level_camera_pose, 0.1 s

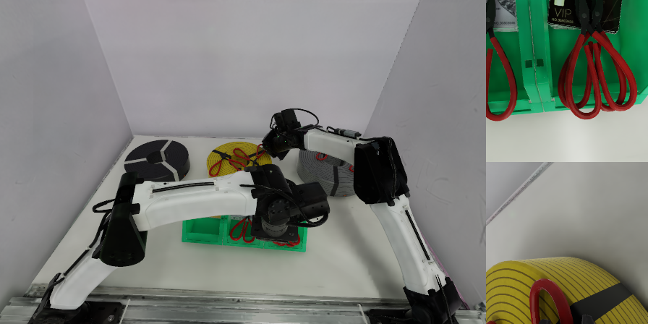R 95 559 735, -38 68 63, 71 65 -27, 17. L 84 524 335, 11 93 35, 99 -6 -16, 17. Camera 662, 1 65 76, 100 -1 0
R524640434462568563571565473017 L521631334511593535599494484017

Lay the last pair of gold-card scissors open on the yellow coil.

R527636432466569564572563470016 L526632336519590540598487483016
